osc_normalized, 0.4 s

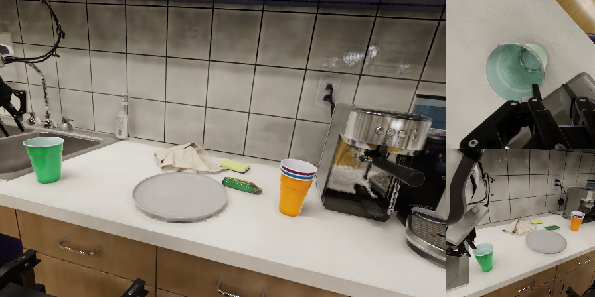R 451 380 153, 23 -24 -94, -65 68 -33, 29. Camera -22 -263 336, 94 16 -29, 20 -97 10

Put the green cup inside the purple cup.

[0.049, -0.078, -0.234, -0.035, -0.025, -0.002, 0.35]
